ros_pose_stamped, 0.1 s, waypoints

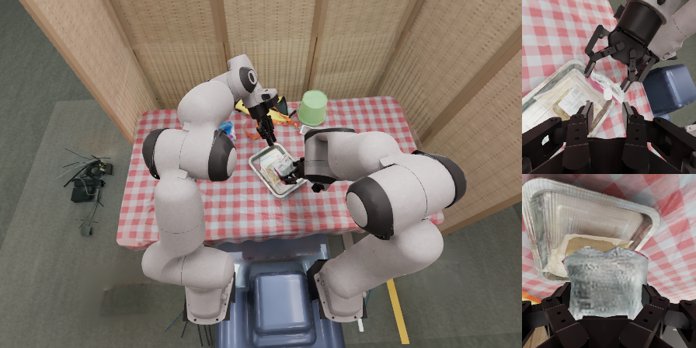R 412 -69 114, 36 59 -72, -80 59 8, 76. L 495 -2 225, -57 -38 -73, -82 28 49, 35. Camera -134 43 1132, 46 0 -89, -2 -100 -1
right_pose: {position: {x: 0.4121, y: -0.0695, z: 0.1138}, orientation: {x: -0.404, y: 0.835, z: 0.202, w: 0.314}}
right_gripper: {position: 0.0761}
left_pose: {position: {x: 0.4949, y: -0.0019, z: 0.2246}, orientation: {x: 0.598, y: -0.712, z: -0.040, w: 0.365}}
left_gripper: {position: 0.0346}

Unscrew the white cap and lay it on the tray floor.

right_pose: {position: {x: 0.4137, y: -0.0768, z: 0.1081}, orientation: {x: -0.398, y: 0.838, z: 0.193, w: 0.319}}
right_gripper: {position: 0.0368}
left_pose: {position: {x: 0.4827, y: -0.0197, z: 0.1986}, orientation: {x: 0.598, y: -0.710, z: -0.034, w: 0.370}}
left_gripper: {position: 0.0351}
